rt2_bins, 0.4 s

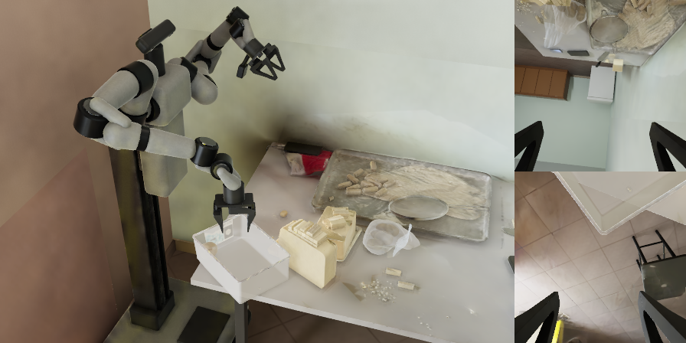R 359 -296 274, 7 -13 -99, 92 38 1, 66. L 287 269 479, 78 -3 -63, -4 99 -9, 89. Camera 849 -1448 1317, -29 77 -56, 94 35 0

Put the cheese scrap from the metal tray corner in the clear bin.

0 128 128 128 128 128 128 67 152 159 132 100 127 143 2
